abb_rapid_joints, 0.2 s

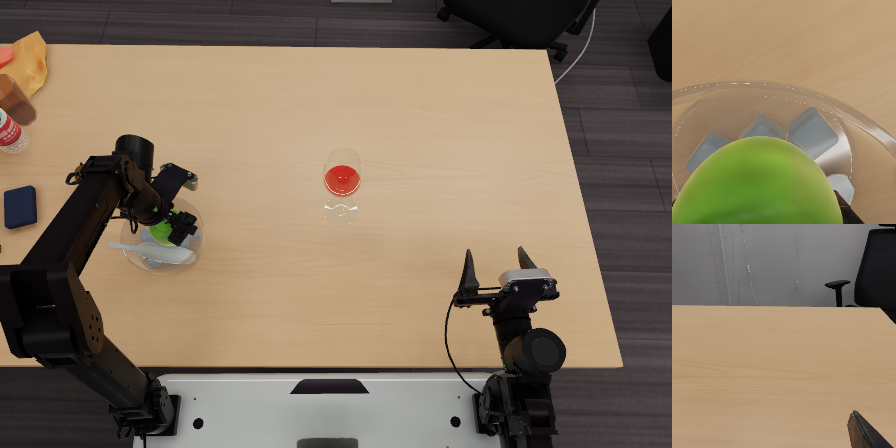R joints -1 1 0 1 -5 2, 248 -292 159, 100 7 -2, 7 -100 -3, 88. L joints 3 101 76 -58 3 31, 346 316 62, 9 -4 -100, -47 -88 0, 66. Camera -21 -3 904, 40 -1 -91, -1 -100 1
T_ROB_R: MoveAbsJ [-0.8,0.8,0.5,1.4,-4.5,1.5], vmax, fine, tool0;
T_ROB_R: g_MoveTo 87.8;
T_ROB_L: MoveAbsJ [3.0,101.4,75.9,-57.9,2.8,31.1], vmax, fine, tool0;
T_ROB_L: g_MoveTo 66.5;

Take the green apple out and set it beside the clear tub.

T_ROB_L: MoveAbsJ [3.0,100.9,77.0,-59.5,2.6,31.3], vmax, fine, tool0;
T_ROB_L: g_MoveTo 61.3;
